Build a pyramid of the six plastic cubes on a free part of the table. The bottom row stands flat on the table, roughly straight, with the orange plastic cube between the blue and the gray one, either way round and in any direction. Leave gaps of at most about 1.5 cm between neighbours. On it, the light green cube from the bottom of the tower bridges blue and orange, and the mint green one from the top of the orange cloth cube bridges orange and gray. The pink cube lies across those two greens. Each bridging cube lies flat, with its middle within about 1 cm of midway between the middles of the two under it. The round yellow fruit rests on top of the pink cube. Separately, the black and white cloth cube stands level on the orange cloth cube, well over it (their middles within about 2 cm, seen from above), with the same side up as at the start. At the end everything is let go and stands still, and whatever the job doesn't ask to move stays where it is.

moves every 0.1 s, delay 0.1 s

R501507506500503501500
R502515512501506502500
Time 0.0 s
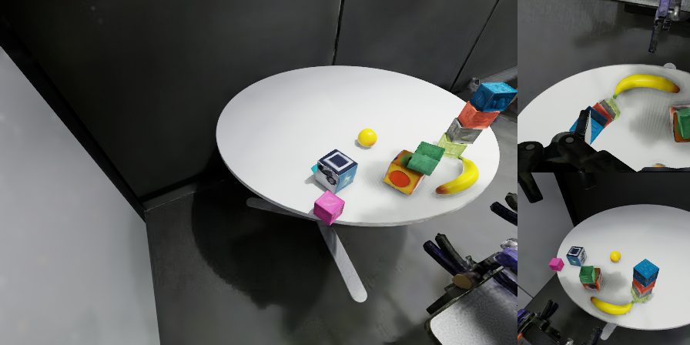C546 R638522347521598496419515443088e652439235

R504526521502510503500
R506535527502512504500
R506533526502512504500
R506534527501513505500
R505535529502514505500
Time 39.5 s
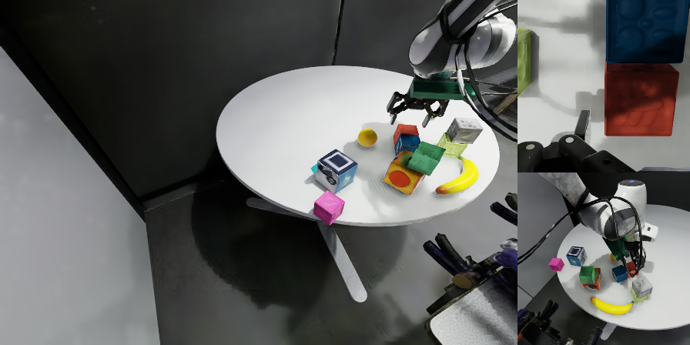C546 R613619405498600502404498527088e623473318

R525436478498496498500
R538442471498495497500
R547463465498495497500
R549482464498496497500
R546495465498496498500
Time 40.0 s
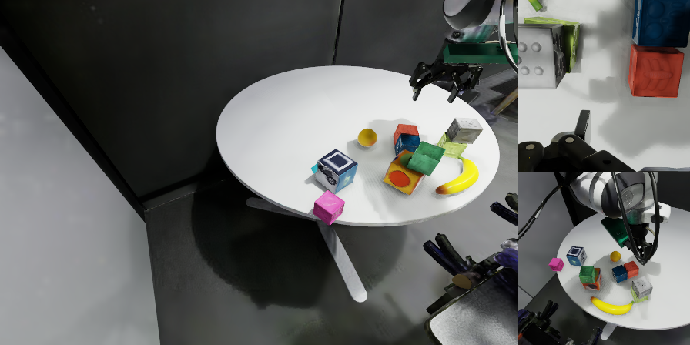C546 R624600400498600501403498523088e628461309

R534501474499497498500
R528503481500497498500
R523503485501497498500
R520503488501497498500
R519503489501498498500
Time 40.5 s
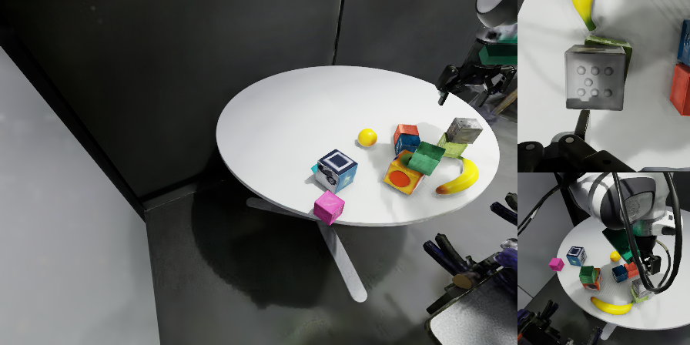C546 R635601392498600499402498521088e632457306

R516502491
R514501493
R512500494
R512500495
R512500495502498498500
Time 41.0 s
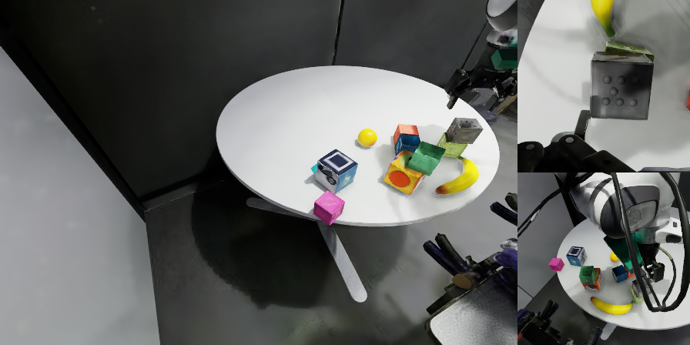C546 R640602390498600499402499520088e634456306

R512500495502498498500
R509500495
R507499497
R505498498
R504498499
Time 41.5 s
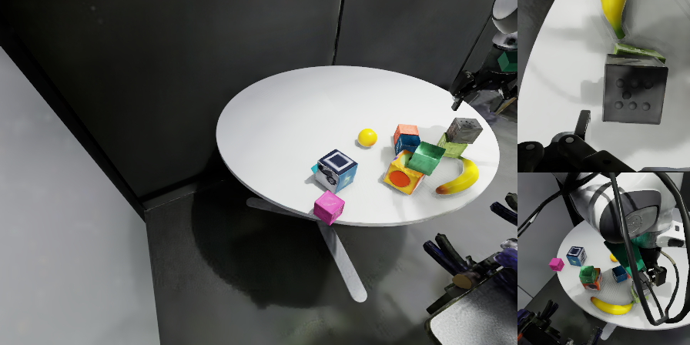C546 R642603389499600499402499519088e635456306

R504498499
R504499499
R503499499
R503499499
hold
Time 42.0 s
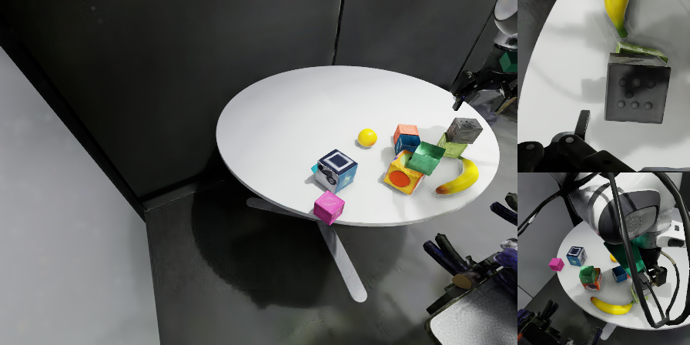C546 R642603389500600500402500518088e635456305

hold
hold
hold
hold
R499503499
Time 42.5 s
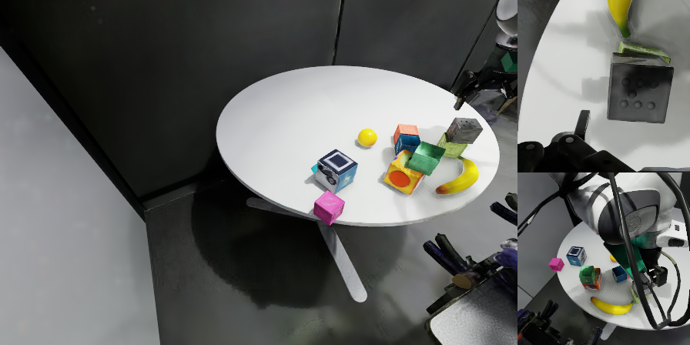C546 R643602388500600501402500518088e635455305

R500506499499502500500
R500509498
R500511498
R500513499500502500500
R500515499
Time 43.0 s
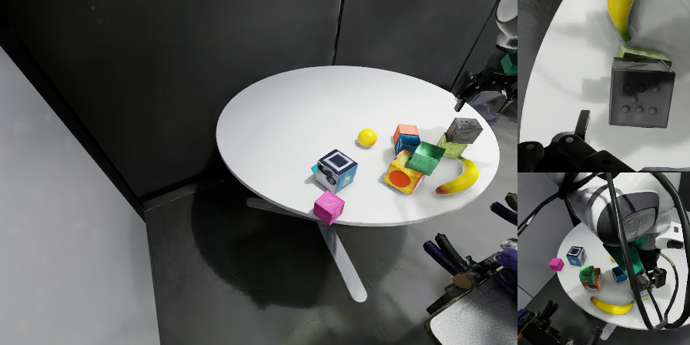C546 R643603387500600500402500520088e635456305

R500517500
R499516500500502501500
R499516502
R498516502
R497517503500502501500
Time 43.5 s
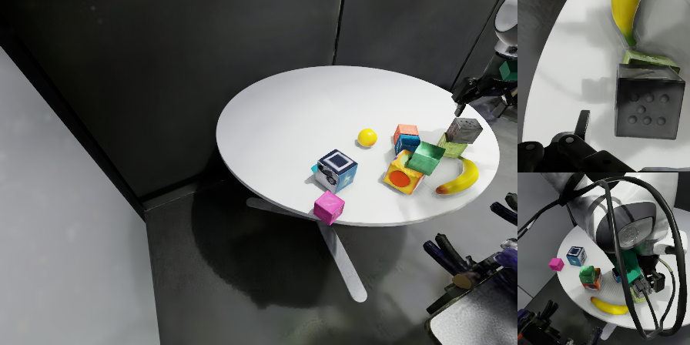C546 R644607386501600500402501521088e635457307

R496517503
R495518504
R495518504500503502500
R496518505500503502500
R496518505500503502500
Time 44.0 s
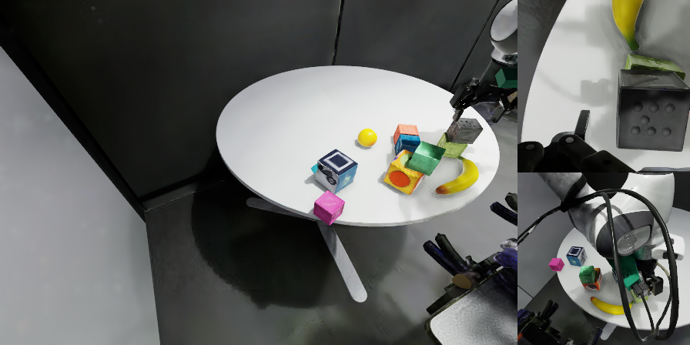C546 R644611385501600500402501522088e635459309

R497518506
R496518506
R496518507
R496516508
R496513508
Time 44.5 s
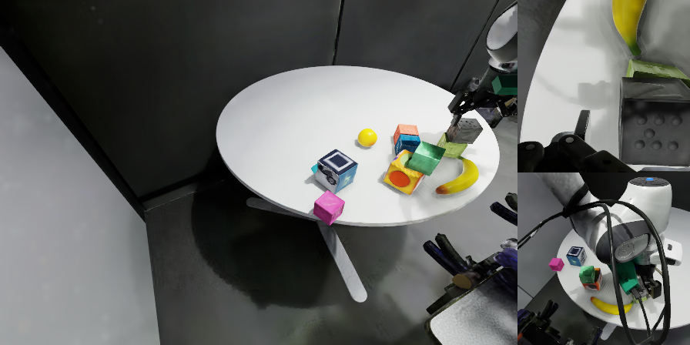C546 R644614384501600500403501523088e635460310

R496511509
R496509509
R496508509
R496508509
R497508508
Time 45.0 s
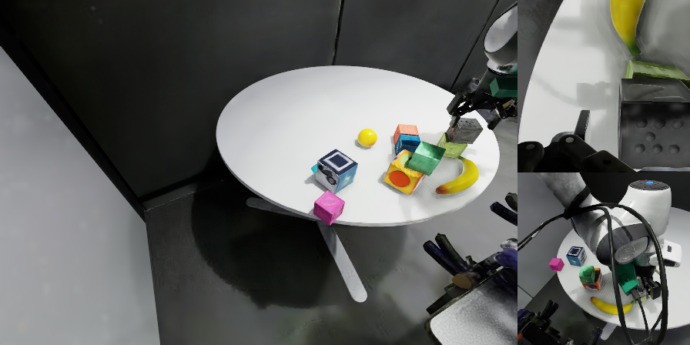C546 R644615385501600500403501524088e635461311

R498506505
R499504503
hold
hold
R500498498
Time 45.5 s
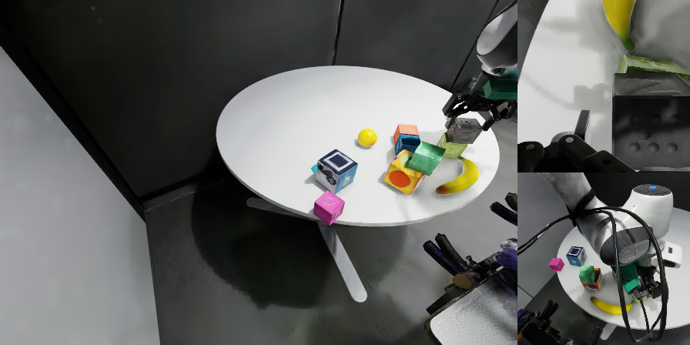C546 R643617387500600500403500524088e634463313

R500498498
R500498498
R500498498
R500498498
R500498498
R500498498
R500498498
R500498498
R499498498
R499498498
R499498498
R500498497
R500499497
R500499497
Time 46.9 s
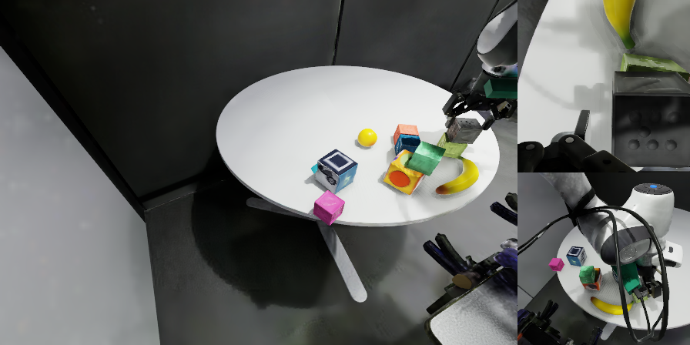C546 R643616387500600500403500524088e635463313

R500500498
hold
hold
hold
hold
R500500500500500500460
